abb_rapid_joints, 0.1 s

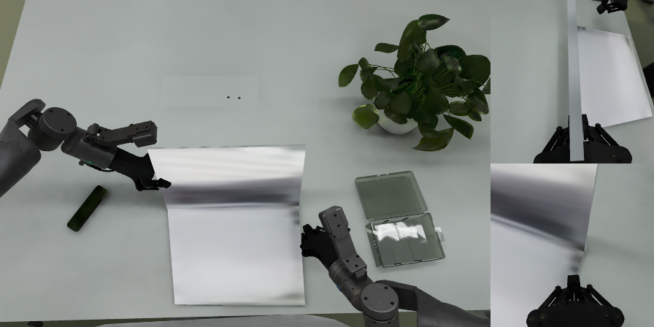R joints 28 69 -98 -122 60 -6 -41, 285 -159 78, 67 32 -67, 42 -91 -1, 0. L joints -60 52 87 -74 -44 8 -67, 383 169 122, -17 -72 -67, -96 -4 28, 10. Camera 147 3 858, 36 -2 -93, 0 -100 2
T_ROB_R: MoveAbsJ [27.8,69.1,-98.1,-122.1,59.7,-6.1,-41.1], vmax, fine, tool0;
T_ROB_R: g_MoveTo 0.0;
T_ROB_L: MoveAbsJ [-60.0,52.5,87.0,-73.8,-44.2,8.4,-66.9], vmax, fine, tool0;
T_ROB_L: g_MoveTo 9.6;

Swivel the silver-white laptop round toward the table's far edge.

T_ROB_R: MoveAbsJ [26.9,61.9,-97.9,-118.0,57.5,-6.1,-44.1], vmax, fine, tool0;
T_ROB_L: MoveAbsJ [-62.9,52.6,91.1,-74.4,-46.2,8.1,-65.7], vmax, fine, tool0;
T_ROB_L: g_MoveTo 0.0;
